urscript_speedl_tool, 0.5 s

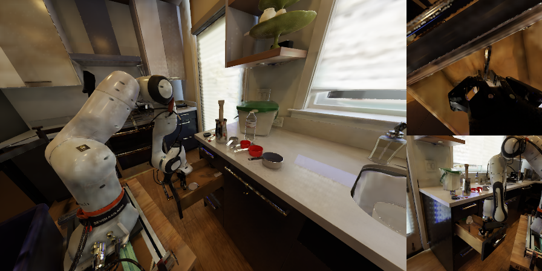R -181 665 602, 0 100 0, -10 0 100, 32. Camera 379, -3 41 91, 100 7 0

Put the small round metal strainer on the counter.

speedl(in_tool([-0.001, 0.000, 0.001, 0.00, 0.00, 0.02]), a=5)
rq_move(255)
